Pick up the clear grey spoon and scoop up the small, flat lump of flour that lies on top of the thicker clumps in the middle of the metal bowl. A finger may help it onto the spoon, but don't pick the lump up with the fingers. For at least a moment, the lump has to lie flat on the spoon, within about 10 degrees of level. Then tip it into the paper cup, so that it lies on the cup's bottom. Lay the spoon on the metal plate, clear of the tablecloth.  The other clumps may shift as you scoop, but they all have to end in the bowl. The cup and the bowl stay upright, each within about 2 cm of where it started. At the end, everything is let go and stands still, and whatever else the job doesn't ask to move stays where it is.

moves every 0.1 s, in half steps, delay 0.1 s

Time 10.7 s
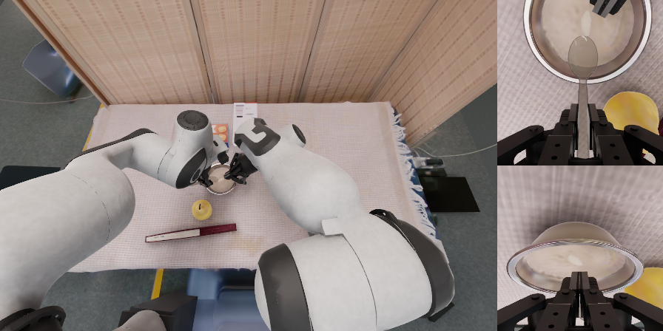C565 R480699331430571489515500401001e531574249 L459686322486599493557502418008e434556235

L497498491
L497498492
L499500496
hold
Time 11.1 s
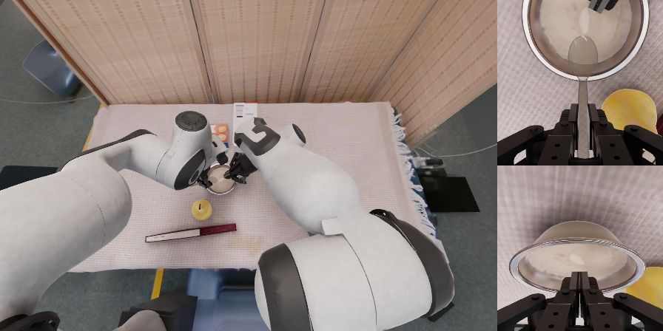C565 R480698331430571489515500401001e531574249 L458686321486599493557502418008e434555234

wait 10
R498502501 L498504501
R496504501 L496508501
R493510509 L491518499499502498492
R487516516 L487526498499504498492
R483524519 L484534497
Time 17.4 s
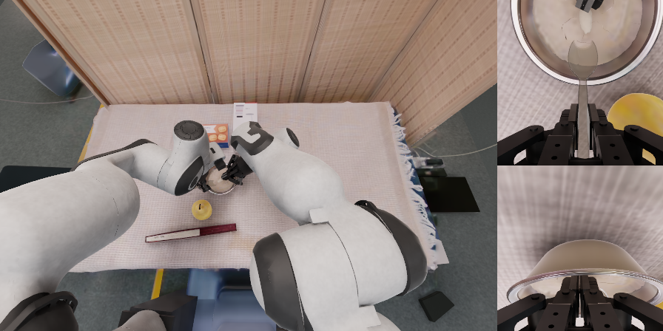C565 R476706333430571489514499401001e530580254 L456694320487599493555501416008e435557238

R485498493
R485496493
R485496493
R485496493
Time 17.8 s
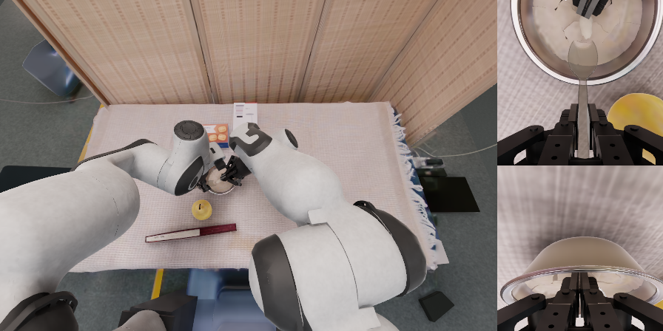C565 R475706332430571489514499401001e529579253 L456694320487599493555501416008e435557238

R485496495
R486496497
R489498498
R489498500
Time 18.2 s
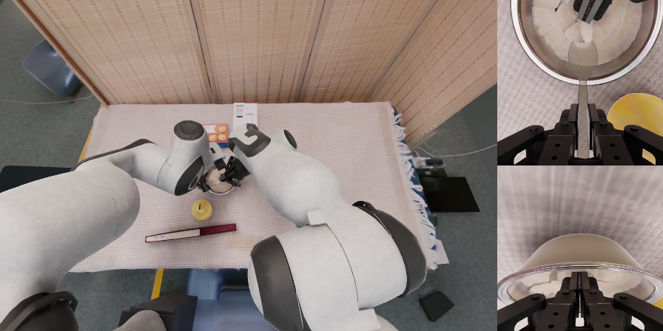C565 R475706331430571489514499401001e529579253 L456694320487599493555501416008e435557238

R491498499
R494498500
hold
hold
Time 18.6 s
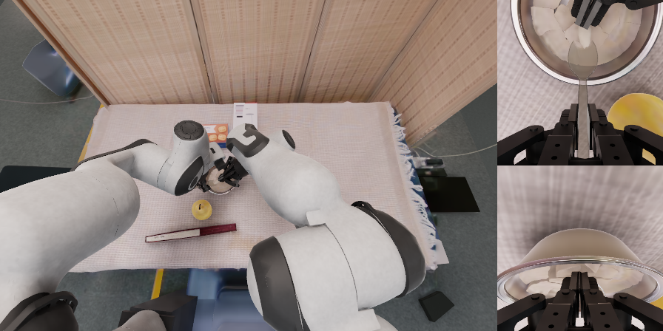C565 R473706331430571489515500401001e529579253 L456694320487599493555501416008e435557238

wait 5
L501500497
hold
L501500497501500497492
hold
L501500496504500492492
L499500496507500489492
L498502494510500486492
L497504492511500483492
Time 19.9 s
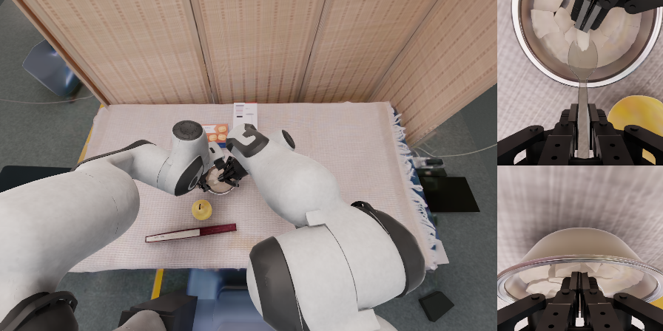C565 R473706331430571489515500401001e529579253 L456694321489599494555501416008e435557238

L496504489513500483492
L498502488513502483492
L498502490513502483492
L500500489512502485492
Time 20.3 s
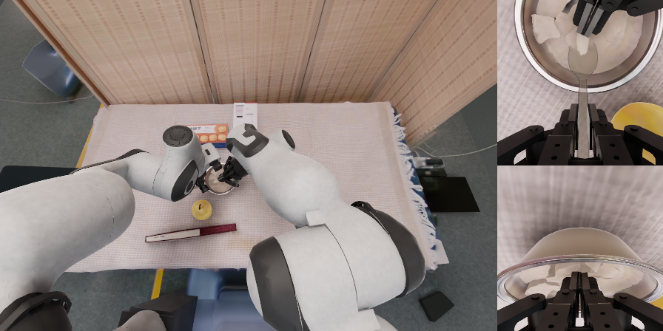C565 R473706331430571489515500401001e529579253 L456696321496600498555501416008e434557237

L501500491512500485492
L503502490510500486492
L501500491509500488492
L501500491507502491492
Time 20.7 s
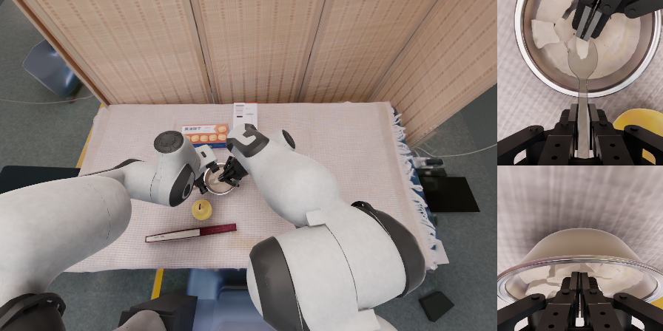C565 R473706331430571489515499401001e529579253 L457697321502600502555500417008e433556237

L499498492506502493492
L499496492507502495492
L499496492506500498492
L498494490
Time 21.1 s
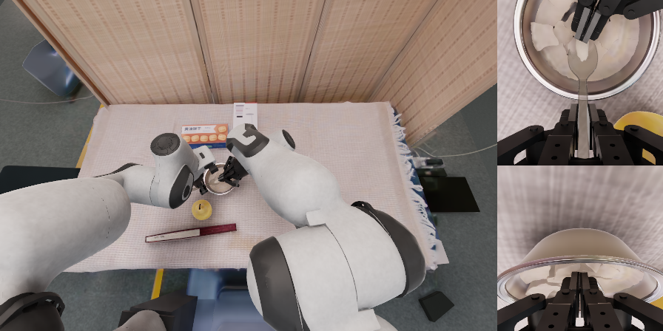C565 R473706331430571489514499401001e529579253 L457697321505600504555500416008e432556237

L498494490
L497494492
L499496496
hold
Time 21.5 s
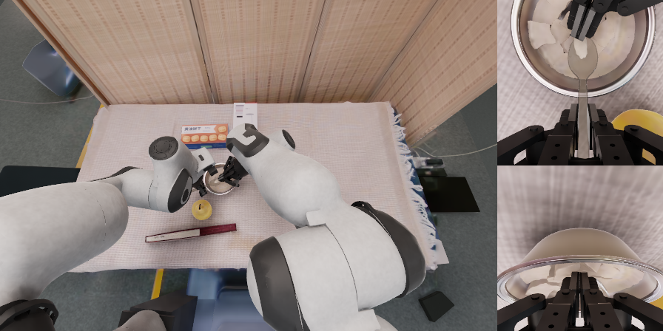C565 R473706331430571489514499401001e529579253 L457697320505600505555501416008e432556236

hold
L499500504
L501500504
L501500504
L501500504
L501500504
L501500504
L501502504
L501502504
L501502504
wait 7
R499500498
R499496498
R500488500
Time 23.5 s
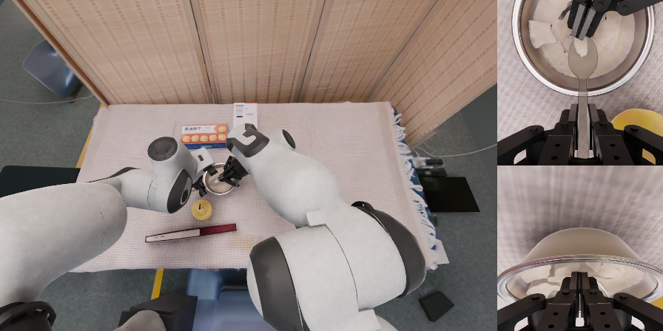C565 R473705331430571489514499401001e529579253 L457696320505600506555502416008e431555235

R500478500
R510460505 L497498499
R519442506 L497498499501500497492
R545420511 L496494495501500496492
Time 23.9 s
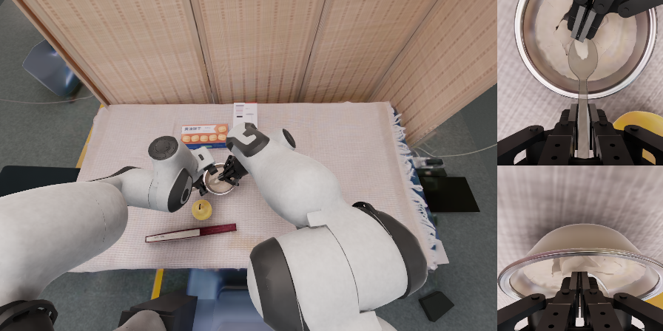C565 R473704332430571490514500401001e529578252 L457696321505600506555502417008e431556236

R569404515 L496492495502500493492
R596396505 L495480493503500486492
R613396495 L495470491503498480492
R633412462501496496514 L494454485502498471492
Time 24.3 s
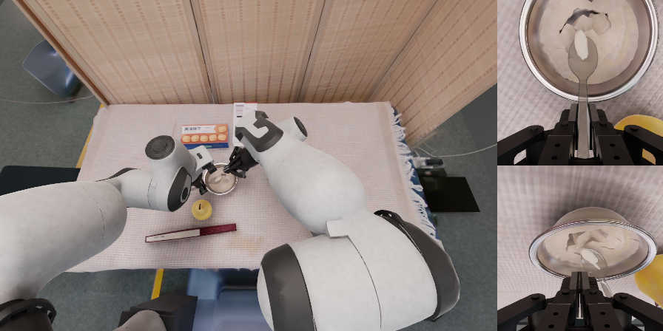C565 R482692335429570490514500401001e533573248 L458696322509599507557500418008e431555236

R647428429499496492500 L496442478501500468492
R656442398498496490505 L510432469501508468492
R660448380501496491500 L525428459500516470492
R661450371503496490500 L554430450501528474492
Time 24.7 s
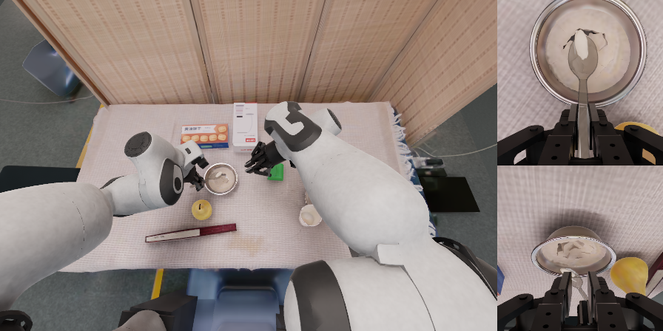C565 R504682330432573490513499401012e540565240 L458689323523597508558493419008e428554233

R661450369504494492505 L576438447503538478492
R660448367504494492509 L593456445506546481492
R657446370504494492507 L602472446506550483492
R656448373504496492507 L609488447506552483492
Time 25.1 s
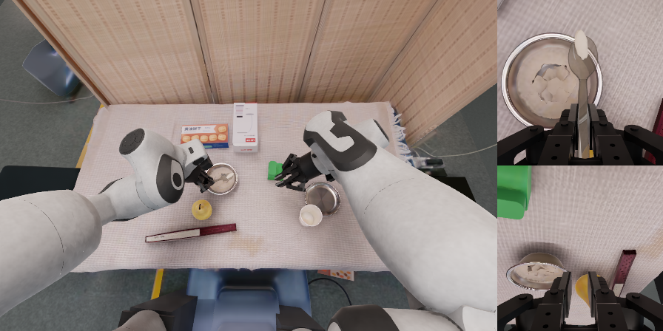C565 R529676315436576490513498401017e546557228 L470681319535594505543490410008e426551227

R655448375505496492505 L614500452506554483492
R651450379506494493508 L621506458504556482492
R651450379506494493505 L623512464504556482492
R650450381504494494507 L628514470503556486492
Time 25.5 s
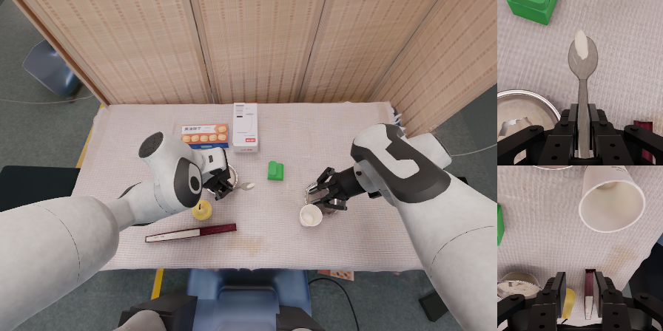C565 R555670299439579490513498401026e550552215 L487680312542591499518490402008e429552227

R649452384504494494500 L629514474502556489492
R648452386504494494507 L635508474502558495492
R649454390505494492500 L637504473502560499492
R650454392505494492507 L640500474503560508492
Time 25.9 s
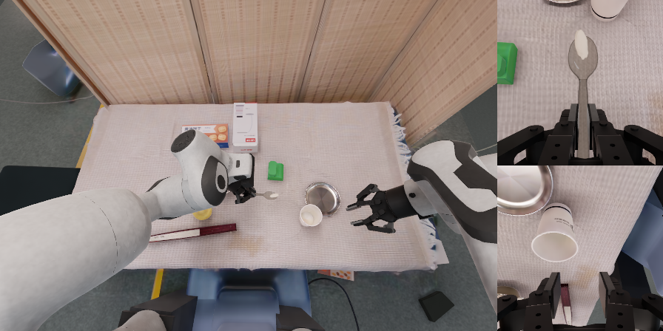C565 R579664283443581491513498401034e553550206 L507681308545589489491492401008e435555232

R651452396504494492500 L640498474505560513492
R655450399504494492507 L630498478508554516492
R657452400502492493500 L620498479509548518492
R655454405502492493507 L592502483506538515492
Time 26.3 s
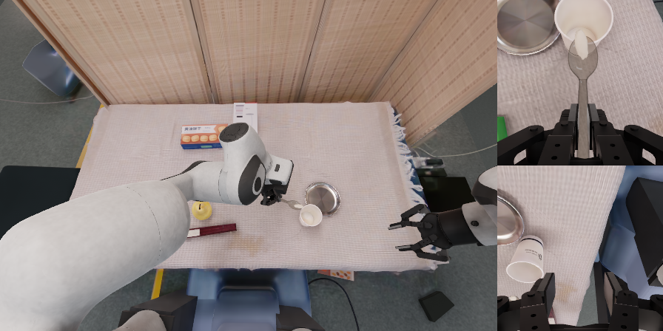C565 R603657267447584493512499401043e556549201 L528679303536591481464495407008e443559237

R652458408501492496500 L566502489505528513492
R623470429499492496500 L533504497502518510492
R596482448499492498500 L509504501501510508492
R556494473497490499500 L496504501498506507492
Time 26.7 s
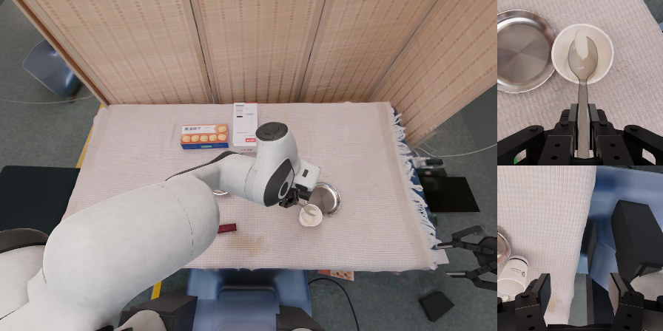C565 R624651253450587495511501401049e559550201 L539679301529593479452496412008e448563239

R527500488496490501500 L492502501498504505492
R511502496496490501500 L491500499499504504492
R507500495496490501500 L490498497499504504492
R505498496498492501500 L491498499
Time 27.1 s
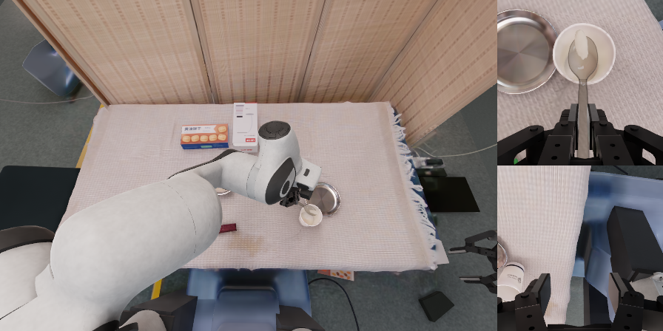C565 R628651252451587495511501401049e561551203 L539680302528594479451495413008e449564240

R505496496498492501500 L495498498
R503496497498494501500
hold
hold
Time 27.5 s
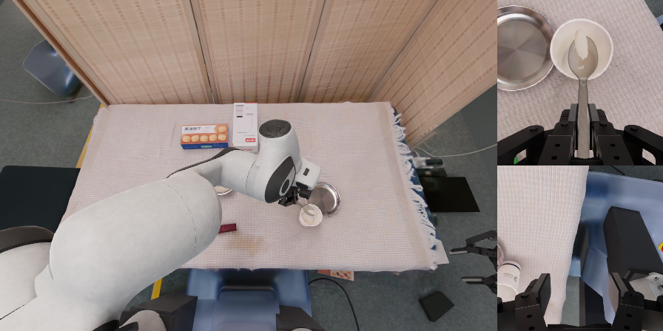C565 R629650251451587493514500401049e562551204 L538680302526594478450494413008e449564240

hold
hold
hold
hold
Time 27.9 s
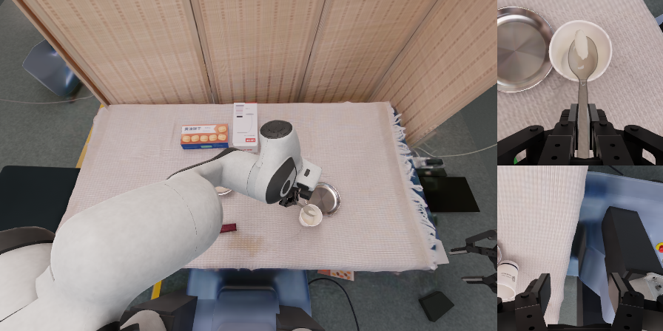C565 R629650251451587492515499401049e562551204 L539680301526594478450494414008e449564240

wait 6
L499504498502500499492
L501510497504502501492
L505522496510504503492
L509536495516504503492
L516544490518504504492
L519548487517502506492
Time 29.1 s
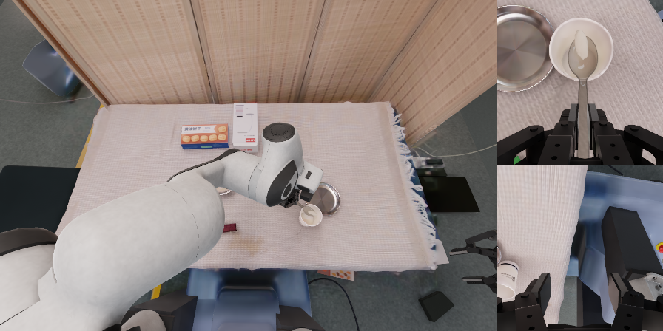C565 R629650251451587492515499401049e562551204 L539681301525595481448497414008e450564239

L522542485514502510492
L526532488512500510492
L523524494513500512492
L521518499513498512492
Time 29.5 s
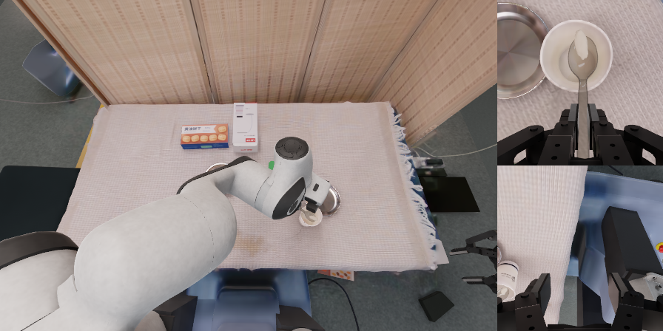C565 R629650251451587492515499401049e562551204 L542685298519597487447499415008e453565238

L520516503514498516492
L519516506516498520492
L519520506517498524492
L520520503516500526492
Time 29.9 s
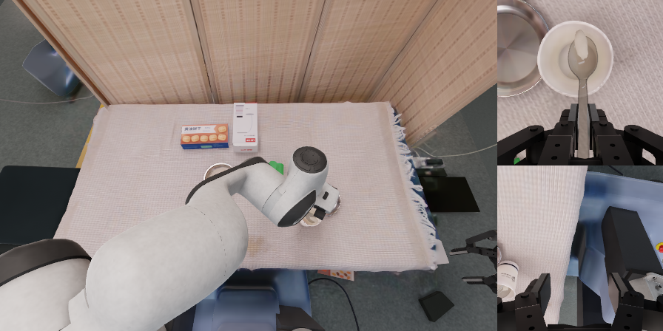C565 R629650251451587492515499401049e562551204 L543686297511599494447501415008e456565236

L520522503517500528492
L520522503517500528492
L523522504517498528492
L523524504517498528492
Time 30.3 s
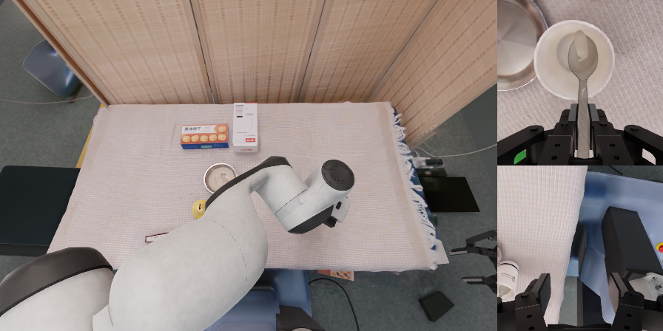C565 R629650251451587492515499401049e562551204 L544687296497600503447501415008e461567233

L523524504517498530492
L525524504517500530492
L527524503519500529492
L527524503519500527492
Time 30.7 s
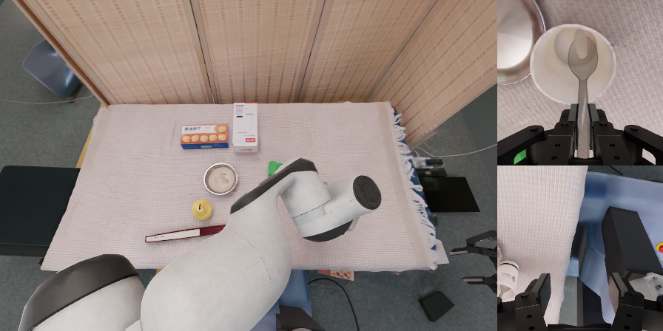C565 R629650251451587492515499401049e562551204 L546688294482598512447500415008e467571231

L523522504513500519492
L521522505511500519492
L519520506511498519492
L518518508511498517492
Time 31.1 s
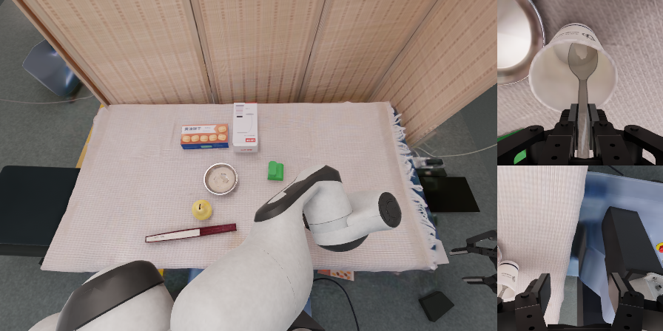C565 R629650251451587492515499401049e562551204 L548689293472594519447501415008e473575229

L519518506510500516492
L517518505506500511492
L513516506502500506492
L509516507
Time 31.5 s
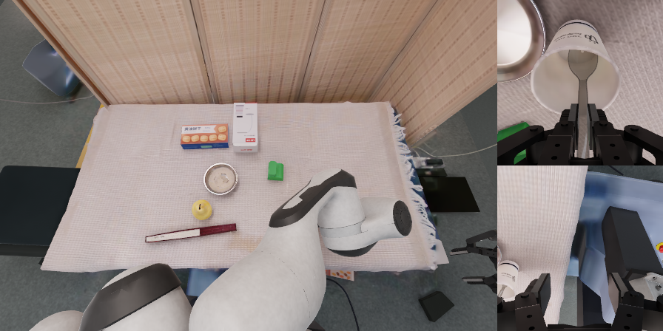C565 R629650251451587492515499401049e562551204 L549690293465591523447501415008e476579228

L507514508
L507512506
L508512504
L506510500
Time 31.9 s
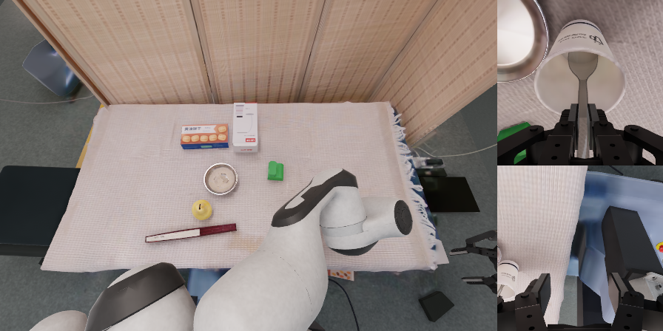C565 R629650251451587492515499401049e562551204 L550690294465591523447501415008e477580228

L504506499
hold
hold
L499496498
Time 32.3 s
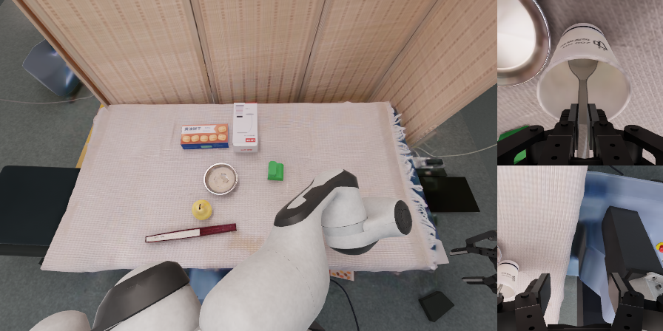C565 R629650251451587492515499401049e562551204 L550692294464591523447501415008e478582229

L499496498
L499498496
L499498496
L499498496
L499498496
L499498496
L499498496
L499498496
L499498496
L499498496
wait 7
L496502499503500503492
L496500499
L494500502508500510492
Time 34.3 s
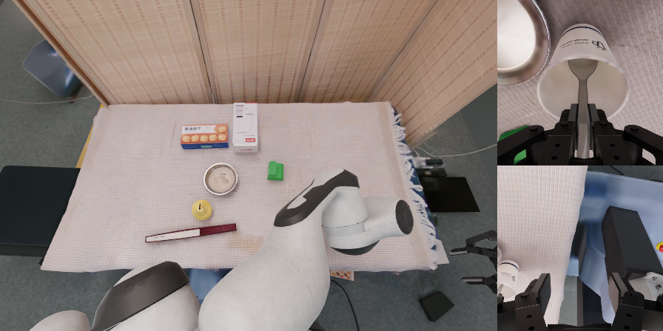C565 R629650251451587492515499401049e562551204 L550691294464591522447500415008e478581229

L493498505509500514492
L495496510513500517492
L498494518517500517492
L502492523516500513492
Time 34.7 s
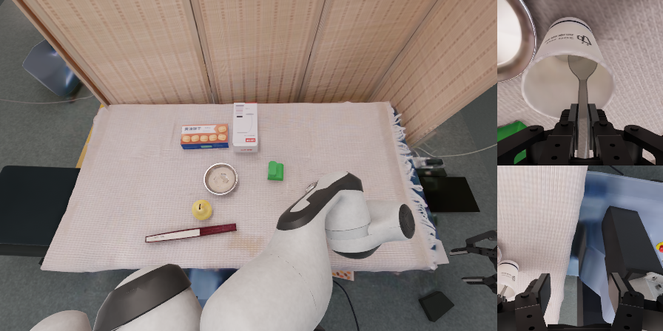C565 R629650251451587492515499401049e562551204 L548691292459588523447497415008e478581228

L505492526515500512492
L506484528510500503492
L505476530507498495492
L500458530502498487492
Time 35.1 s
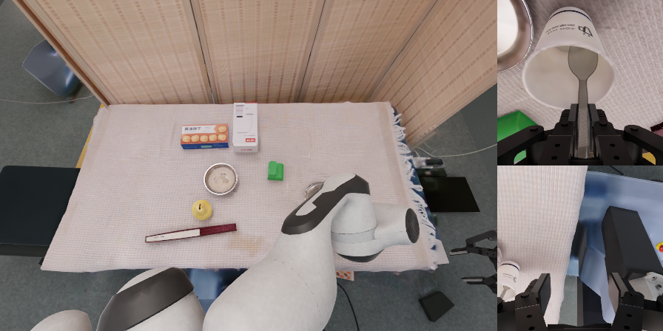C565 R629650251451587492515499401049e562551204 L547689293456586525446497416008e479581227

L498442529495498481492
L490430525487500471492
L484426521482500464492
L476438517478500457492
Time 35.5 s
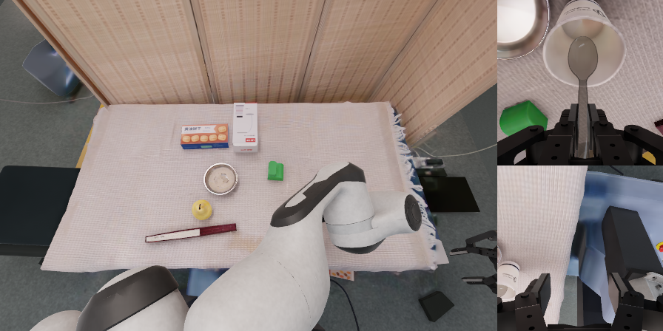C565 R629650251451587492515499401049e562551204 L547681296463590523447499415008e474577228

L473452512475500454492
L476470517474500452492
L485484523474502452492
L498496529479502459492
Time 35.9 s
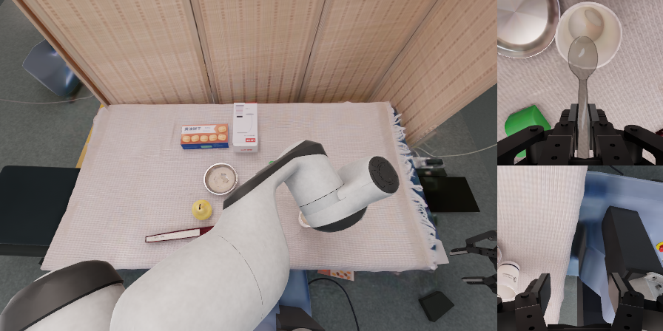C565 R629650251451587492515499401049e562551204 L544673299483598510448499415008e463567230

L507502530483502466492
L516506526488500473492
L521506522492500477492
L522506520493500481492
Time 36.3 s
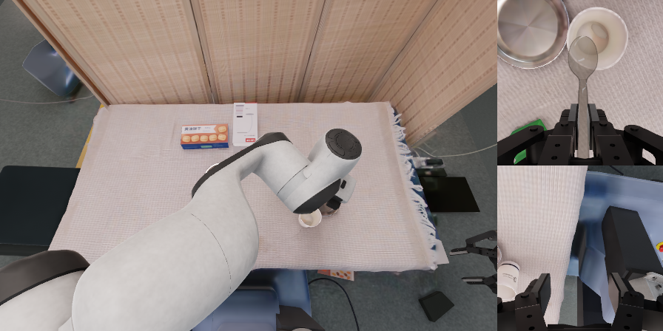C565 R629650251451587492515499401049e562551204 L543672303499600500448499415008e458565233

L519506517497502486492
L518508521498502488492
L520510525498500488492
L520510527495500487492
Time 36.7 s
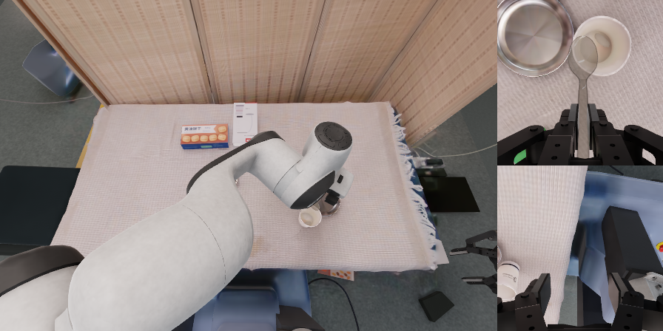C565 R629650251451587492515499401049e562551204 L545671304505600496447500415008e457565234

L519512527496500489492
L518512525498500490492
L519512523500500494492
L520512520
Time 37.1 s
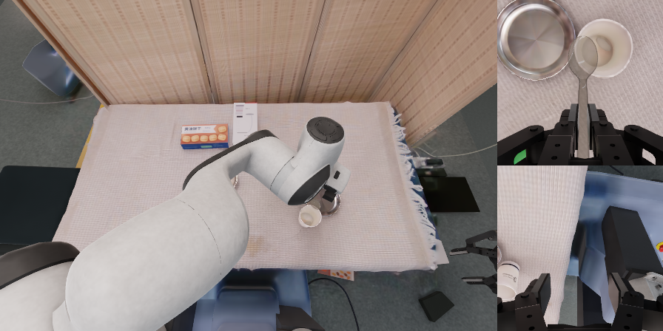C565 R629650251451587492515499401049e562551204 L545671305509599494447499415008e456565235

L520512518
L520512520
L518510519
L512508515
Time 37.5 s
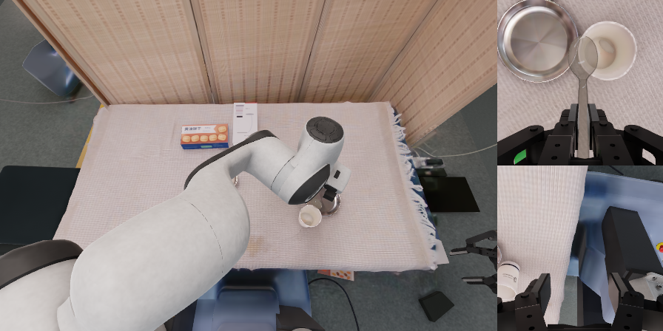C565 R629650251451587492515499401049e562551204 L546672306510599494447500415008e456566236

L508504510
L504500505
hold
L499496496
